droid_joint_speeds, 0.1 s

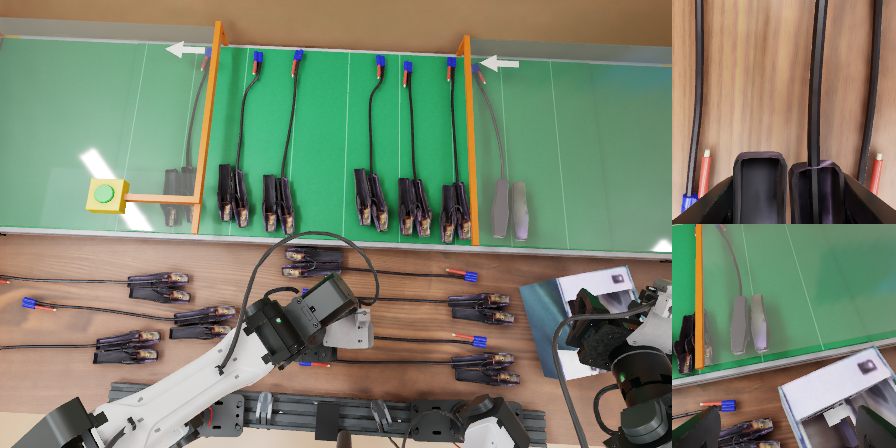R joints -56 47 61 -62 -32 -31, 193 -370 281, 75 -16 -64, -21 -98 0, 67. L joints -53 85 47 -38 9 34, 152 5 64, 1 -30 -95, -100 -5 0, 49. Camera 145 3 858, 25 -1 -97, 3 -100 2

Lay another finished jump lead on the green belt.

[0.00, 0.00, 0.00, 0.00, 0.00, 0.00, 0.30, 0.28, -0.01, 0.71, -0.71, -0.05, -0.31, 0.68]
